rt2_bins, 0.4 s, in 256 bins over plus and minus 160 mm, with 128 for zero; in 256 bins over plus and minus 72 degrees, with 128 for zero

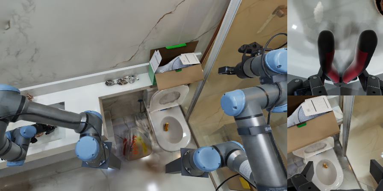R 375 -376 447, 50 -2 -86, -2 -100 1, 87. L 204 723 -112, 55 -32 -77, 51 86 0, 55. Camera -113 24 1046, 48 2 -88, 8 -100 2

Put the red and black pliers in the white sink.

0 128 128 128 128 128 128 2 129 127 125 128 128 128 213
